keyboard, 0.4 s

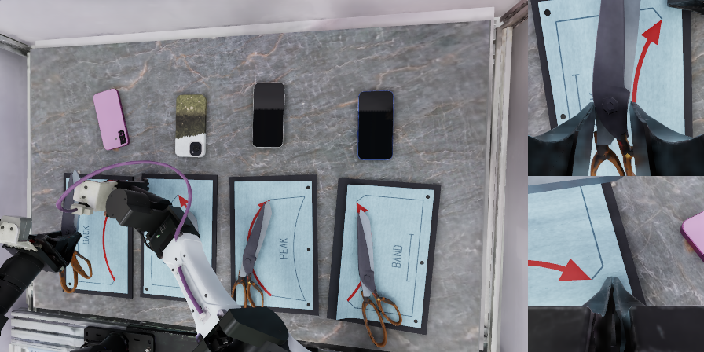R -485 656 -50, -92 31 24, 26 0 97, 0. L -570 588 -155, 5 76 65, 99 3 -11, 31. Camera 681, -19 98 -3, 98 19 0

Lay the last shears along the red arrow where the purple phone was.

L> d15 f11 s41 k1 e3 x18
